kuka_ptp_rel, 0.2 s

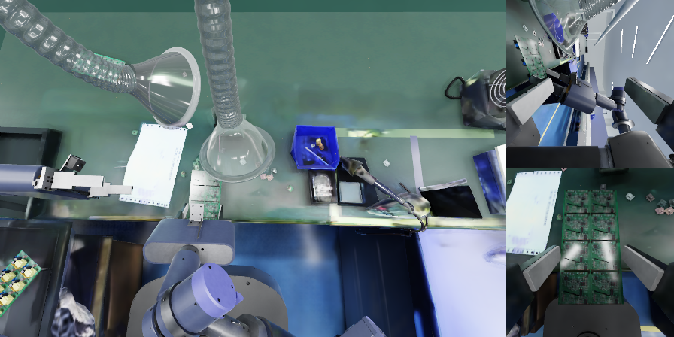R joints 126 -97 -118 -95 -6 103 45, 451 -45 76, 52 8 -85, 0 -100 -10, 78. L joints 62 94 -100 -85 -81 85 -22, 481 100 218, 0 -100 0, -1 0 100, 90. Camera 410 -187 686, 23 4 -97, 3 -100 -4

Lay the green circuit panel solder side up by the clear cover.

R: PTP_REL {A1 1.34, A2 0.58, A3 -2.13, A4 1.62, A5 -0.64, A6 1.17, A7 -0.01}
R: GRIP(37.2)
L: PTP_REL {A1 0.03, A2 -0.07, A3 0.11, A4 0.01, A5 -0.10, A6 -0.11, A7 0.00}
L: GRIP(89.0)
